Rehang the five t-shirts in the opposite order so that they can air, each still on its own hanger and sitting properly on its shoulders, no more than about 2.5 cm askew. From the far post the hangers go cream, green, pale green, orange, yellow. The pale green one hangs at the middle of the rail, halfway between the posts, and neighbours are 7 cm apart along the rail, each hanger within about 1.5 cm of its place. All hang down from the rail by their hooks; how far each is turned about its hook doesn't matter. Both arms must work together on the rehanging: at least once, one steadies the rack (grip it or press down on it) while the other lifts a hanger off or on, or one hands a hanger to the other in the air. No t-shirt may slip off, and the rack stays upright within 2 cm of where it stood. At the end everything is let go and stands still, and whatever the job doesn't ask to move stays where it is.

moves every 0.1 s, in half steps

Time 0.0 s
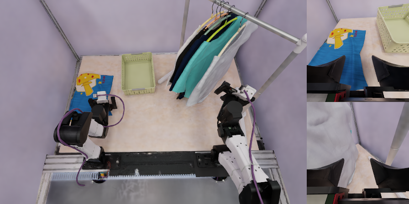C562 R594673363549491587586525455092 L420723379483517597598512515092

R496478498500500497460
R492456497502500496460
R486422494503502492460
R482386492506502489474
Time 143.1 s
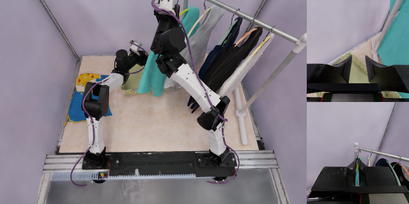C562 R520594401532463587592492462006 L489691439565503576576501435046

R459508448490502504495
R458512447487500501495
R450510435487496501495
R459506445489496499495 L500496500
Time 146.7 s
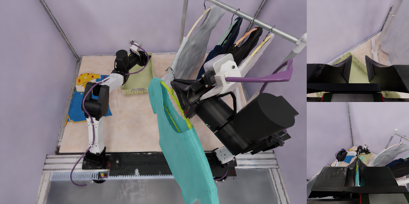C562 R514585310441494580580504560006 L489692439565503576576501435046

R578528530496510487495
R571528552499524487495
R547528565501538486495
R526526571501546486495
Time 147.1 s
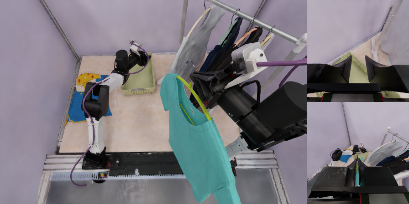C562 R526585318448495585585505552006 L489692439565503576576501435046

R505526578501554486495
R493524579501556486495
R484520581502554490495
R480518585503554492495
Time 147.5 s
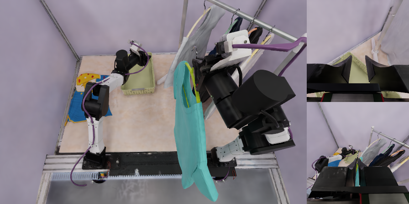C562 R527587332474496597597502526006 L489692439565503576576501435046

R481514560502538493495
R491508562502536496495
R496504568502536496495
R499504562502534496495
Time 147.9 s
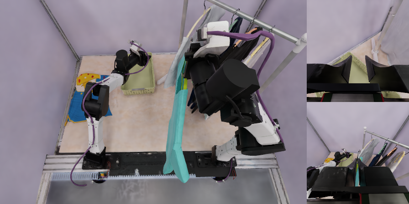C562 R526587342494495600600501506006 L489692439565503576576501435046

R506506573503536495495
R509506573503536495495
R510506569503534495495
R511512579502536490495
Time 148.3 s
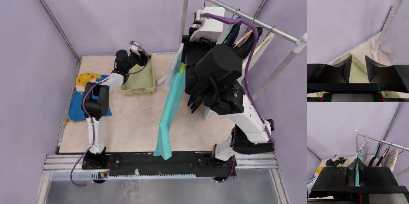C562 R530586353512493599599503488006 L489692439565503576576501435046

R507514580501534489495
R511514581501534489495
R521512583503530489495
R529506581506526489495
